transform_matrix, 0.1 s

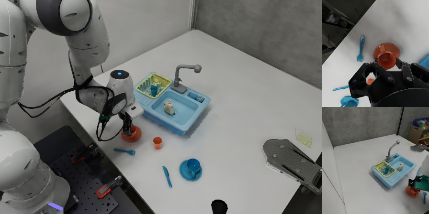R 408 98 55, -1 0 -100, 70 71 0, 58. Camera 98 -436 878, 47 48 -74, 72 -69 1
matrix: -0.713 0.701 -0.007 0.408 0.701 0.713 0.001 0.098 0.005 -0.004 -1.000 0.055; gripper: 0.058

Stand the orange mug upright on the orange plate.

matrix: -0.704 0.710 -0.006 0.413 0.710 0.704 0.000 0.100 0.004 -0.004 -1.000 0.050; gripper: 0.018
